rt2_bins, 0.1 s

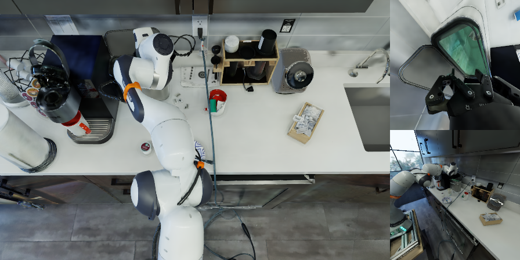R 885 231 241, 48 47 -74, -85 43 -28, 67. Camera 143 -49 1061, 45 2 -89, 3 -100 0

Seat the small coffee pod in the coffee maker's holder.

0 128 128 128 128 128 128 63
